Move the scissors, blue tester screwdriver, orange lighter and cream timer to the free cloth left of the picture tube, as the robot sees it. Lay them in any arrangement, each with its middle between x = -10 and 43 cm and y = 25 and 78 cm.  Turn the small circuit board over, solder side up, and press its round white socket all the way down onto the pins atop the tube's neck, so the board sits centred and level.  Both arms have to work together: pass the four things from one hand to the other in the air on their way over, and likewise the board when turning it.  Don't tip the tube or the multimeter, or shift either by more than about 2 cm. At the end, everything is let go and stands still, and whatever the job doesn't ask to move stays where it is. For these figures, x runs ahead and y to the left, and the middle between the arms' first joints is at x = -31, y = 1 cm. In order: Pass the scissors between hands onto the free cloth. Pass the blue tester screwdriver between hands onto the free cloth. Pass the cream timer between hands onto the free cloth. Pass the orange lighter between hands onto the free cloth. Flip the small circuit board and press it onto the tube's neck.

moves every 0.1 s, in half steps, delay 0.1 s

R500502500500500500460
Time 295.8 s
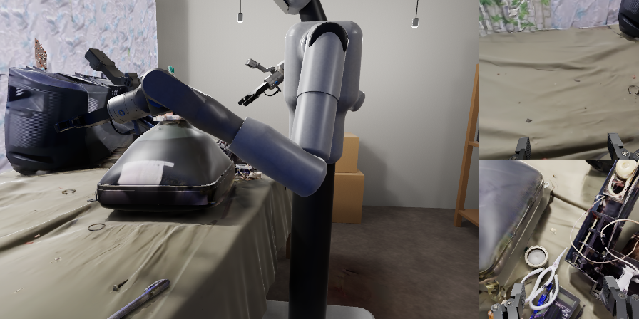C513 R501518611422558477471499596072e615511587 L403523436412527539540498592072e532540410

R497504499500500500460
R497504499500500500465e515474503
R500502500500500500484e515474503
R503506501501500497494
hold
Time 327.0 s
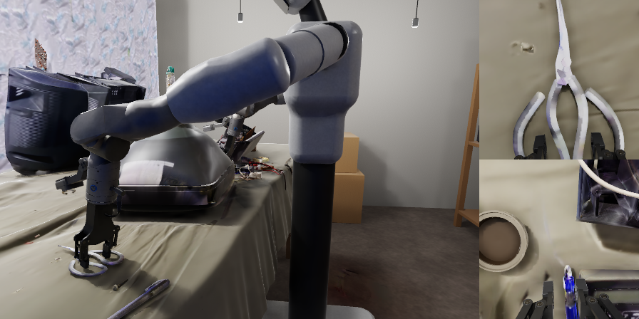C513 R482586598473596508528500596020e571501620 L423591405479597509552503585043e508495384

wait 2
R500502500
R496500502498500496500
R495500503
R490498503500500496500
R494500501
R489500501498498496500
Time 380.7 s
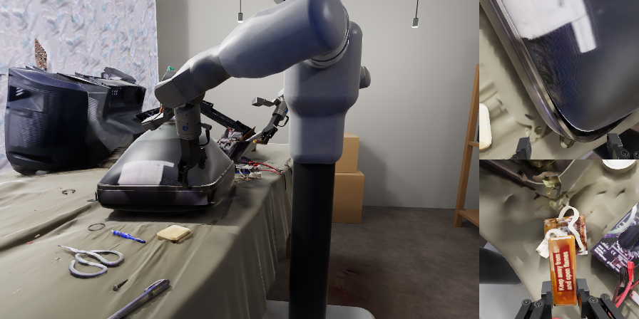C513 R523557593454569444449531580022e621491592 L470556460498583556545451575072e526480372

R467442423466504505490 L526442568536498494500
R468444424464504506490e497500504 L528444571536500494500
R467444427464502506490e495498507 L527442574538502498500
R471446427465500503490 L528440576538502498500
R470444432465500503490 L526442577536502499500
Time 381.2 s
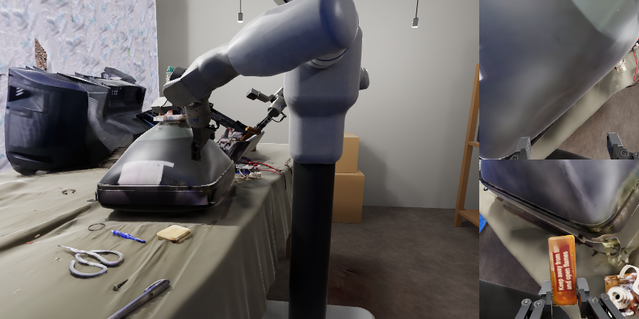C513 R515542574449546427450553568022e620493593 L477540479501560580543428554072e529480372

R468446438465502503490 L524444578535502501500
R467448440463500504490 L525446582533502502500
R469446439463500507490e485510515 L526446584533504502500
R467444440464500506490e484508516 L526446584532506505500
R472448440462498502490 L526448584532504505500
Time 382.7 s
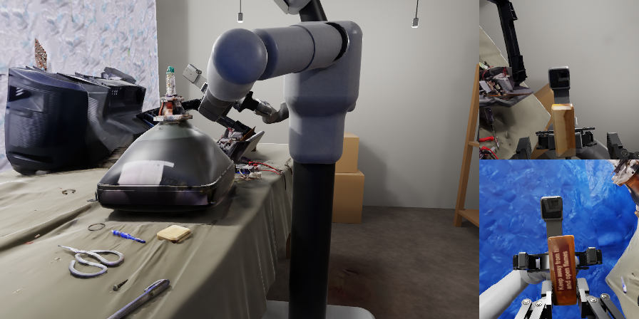C513 R494507538447474420444582510022e609514593 L488503531503490600556418491072e500491389

hold
L498502522e486518517
L497500561e468548545
L499492569503500496500e466558555
L503492539e483534532
L500498509
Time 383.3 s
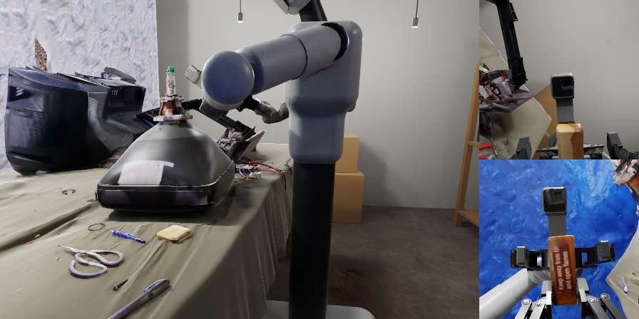C513 R494507538447473420444582510022e609514593 L488503541502490599555417490072e497497395

hold
hold
hold
L498500501500500500460
L500500500500500500460
L500498500500500500460
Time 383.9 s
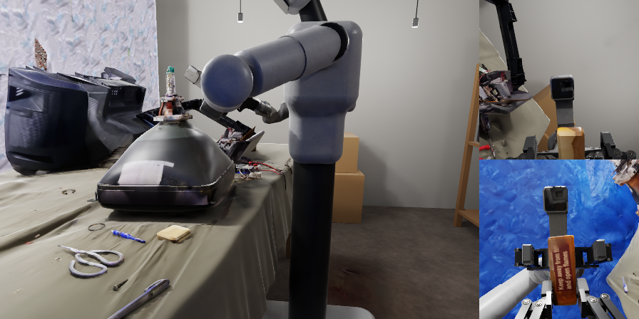C513 R494507538447473420444583510022e609514593 L488503541502490599555417491041e496498396

L501498502500500500460
L501500502501500502471
L500502500500500500477
L500502500500500500477
L500500500500500500477
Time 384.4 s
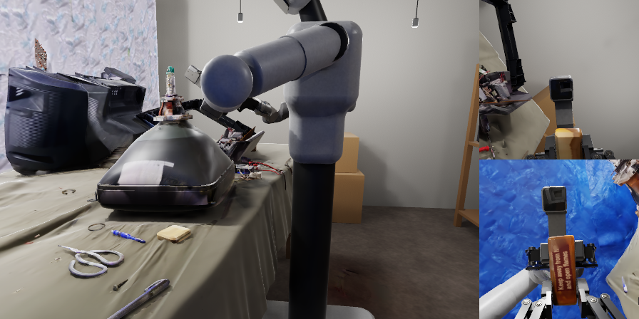C513 R494507538447474420444583510022e609514593 L488503541502490599555417490024e496498396

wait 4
R501500502500500500520
R502500504500500500520
R502502504500500500517
R499504503500500500505
R499504503
R498504501
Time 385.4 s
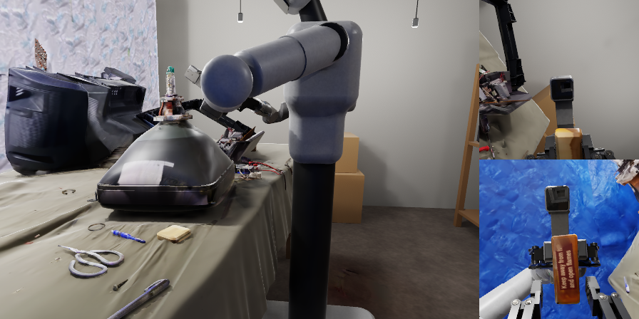C513 R495507538447472420444582509041e609514593 L488503541502490599555417490024e497498395

R498504501
R498504501
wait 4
L495504491497500504490e505496493
L479512466489500513490e519482472
L456520428477498524490e541462446
L433526395466494534490e563448427
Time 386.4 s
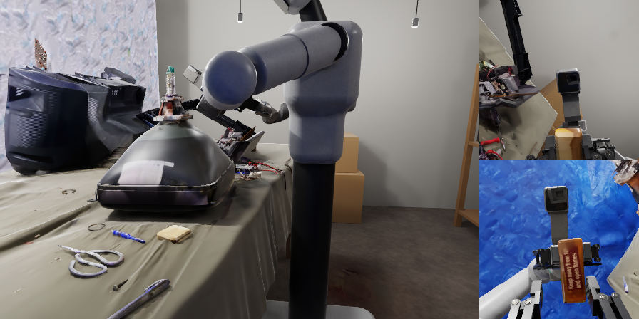C513 R494507539447473420444582509041e609514593 L484507534503499600562421498024e502494390

L422532367458490539490e581442424
L419532344449486537490e597442427
L422528333448482531490e602448437
L431520337453480526490e597456452
L450512363462482518490e580468467
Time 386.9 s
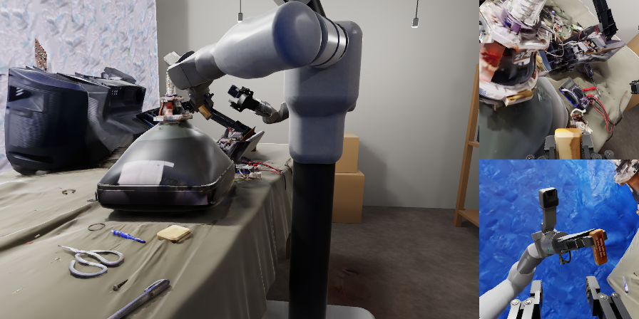C513 R494507539447473420444582509041e609514593 L466517496487542590579449535023e521483375

L471502413478488510490e552482483
L491496466491496505490e519494494
L499496494
hold
hold
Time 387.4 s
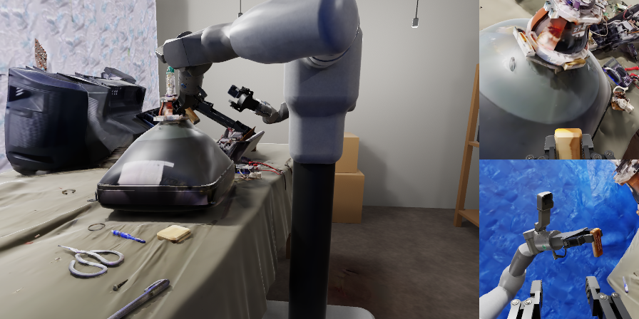C513 R494507539447473420444582509041e609514593 L462518485480550585579457544023e529480372

hold
L484532479491496496490e496502502
L443624417466482489490e486506503
L412732327436468478490e474510507
L448668371455478481490e482508505
L470684329446476480490e479510507
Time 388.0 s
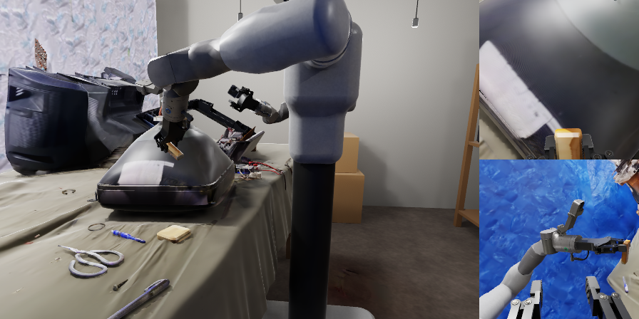C513 R494507539447473420444582509041e609514593 L450549461475575562566467567023e526481373

L486730245418476474490e472514511
L503668307440482478490e480510509
L522610344454488482490e483508507
L519584360457492487490e485506506
L518552408474494489490e493504504
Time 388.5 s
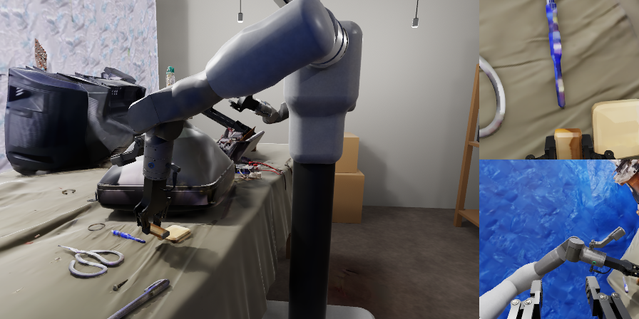C513 R494507539447473420444582509041e609514593 L450587413484598511553499585023e522483374

L506512485
L497500504
hold
hold
L498506501
L500512500
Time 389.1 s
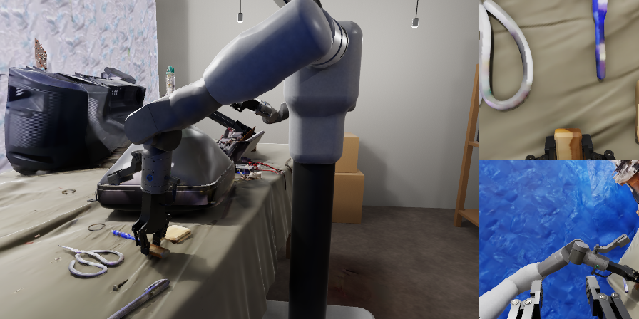C513 R494507539447473420444582509041e609514593 L451588411485598509553500585023e521483375

L500510500
L502508499
L502508499
L502508499
L502508499
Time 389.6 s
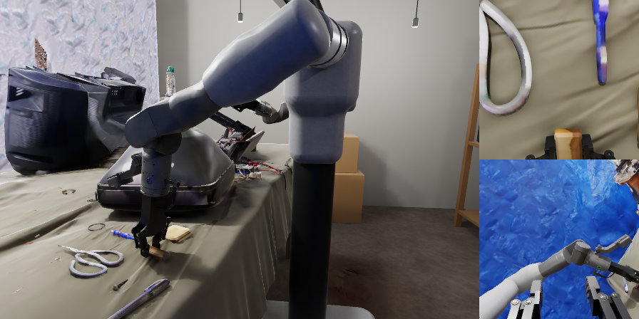C513 R494507539447473420444582509041e609514593 L451590412485598509553500585023e520484375

L502506499
L504504498
L501502497
hold
hold
hold
